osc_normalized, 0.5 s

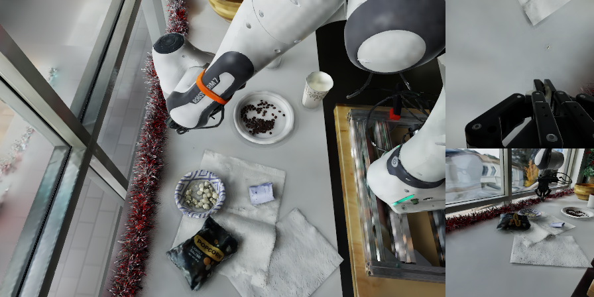R 602 -140 67, -2 -1 -100, 70 72 -2, 10. Camera 451 331 851, 4 -46 -89, -100 -9 0

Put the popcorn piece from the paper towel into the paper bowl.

[-0.115, 0.368, 0.040, 0.005, -0.008, 0.272, 0.78]
